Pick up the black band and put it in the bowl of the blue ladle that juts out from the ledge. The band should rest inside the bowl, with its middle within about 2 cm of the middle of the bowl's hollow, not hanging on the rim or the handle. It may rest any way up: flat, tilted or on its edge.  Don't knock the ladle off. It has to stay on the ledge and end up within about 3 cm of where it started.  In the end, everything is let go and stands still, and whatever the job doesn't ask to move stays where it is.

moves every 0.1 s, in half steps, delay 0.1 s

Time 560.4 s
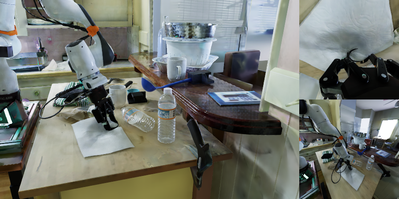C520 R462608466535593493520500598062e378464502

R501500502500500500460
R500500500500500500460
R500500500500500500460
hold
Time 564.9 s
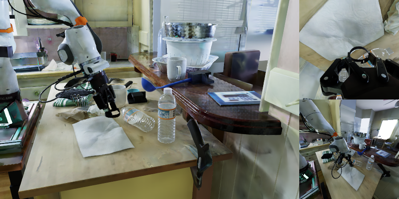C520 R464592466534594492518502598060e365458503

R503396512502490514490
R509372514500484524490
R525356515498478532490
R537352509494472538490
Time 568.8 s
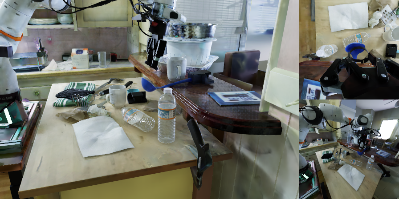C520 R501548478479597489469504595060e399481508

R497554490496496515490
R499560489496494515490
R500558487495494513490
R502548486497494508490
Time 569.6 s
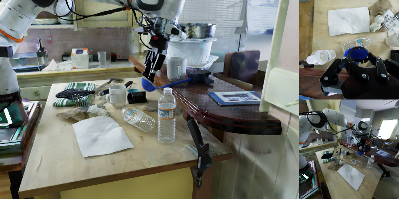C520 R498560477469594486467504594060e403486509

R504512489
R505510491503496496490
R507508492502496495490
R507508492502496495490
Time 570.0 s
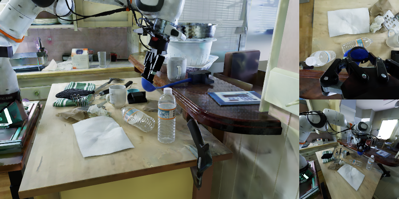C520 R497561476468594486468503595060e403486509

R507506492502496495490
R504504494503496496514
R500500496504496498512
R499498498502498499512
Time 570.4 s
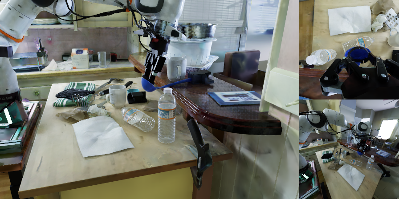C520 R498562476470594485467504594062e402485509

R500498500502498499507
hold
hold
hold
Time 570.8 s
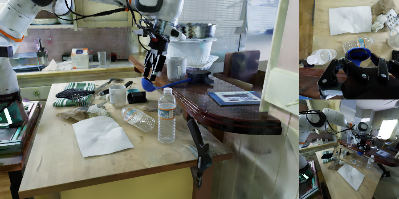C520 R498561475470594486466503594072e402485509

hold
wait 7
R502486499
R503472501
R500446500503502496500
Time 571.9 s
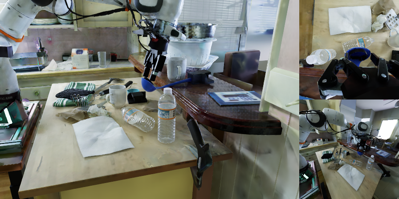C520 R498561475471595486465503594072e402484509

R497422499504502494500
R483404497508502489510
R474396497513502485510
R463408498515502484513
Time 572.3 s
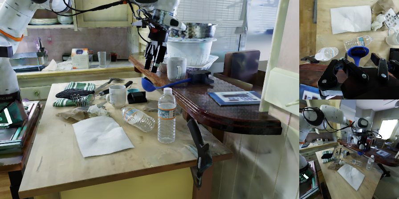C520 R499551474476596487466504594078e399481508

R455426499515502486500
R461452503513500489506
R468472507510500493500
R480492510507500497500
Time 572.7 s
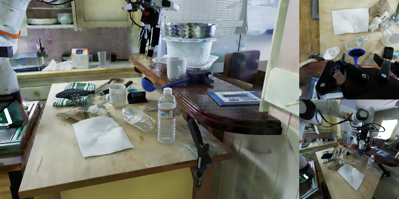C520 R495538472483598491467503594087e390473506

R487502511506500499500
R494506510
R497506508
R499506507
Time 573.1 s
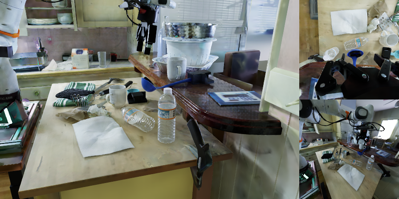C520 R493537473484598493467501594088e388470506

R500504504
R500502504
R500502504
R500500504
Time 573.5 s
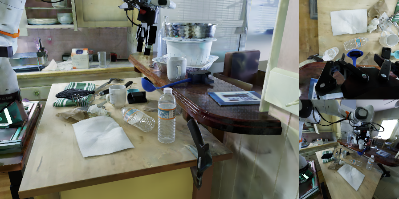C520 R493538473483598493467501594088e388470506

hold
hold
hold
hold
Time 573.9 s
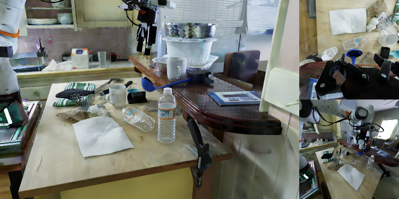C520 R493538474484599495467500594088e388470506

hold
hold
hold
hold
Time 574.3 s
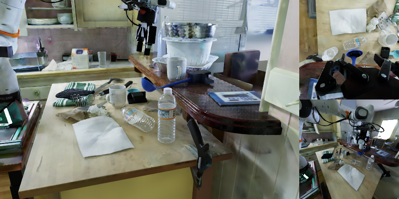C520 R493538473484599495467500594088e387470505

hold
hold
hold
hold
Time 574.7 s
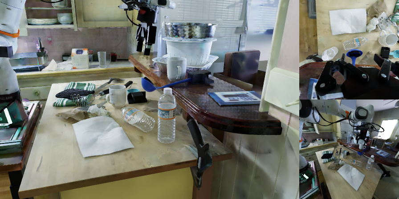C520 R493538473484599495467500594088e387470505

hold
hold
hold
hold
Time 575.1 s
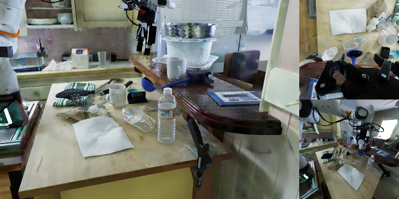C520 R493538473484599495467500594088e387470506

hold
hold
hold
hold
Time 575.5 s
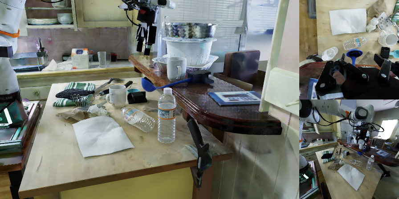C520 R493538473484599495467500594088e387470506

done
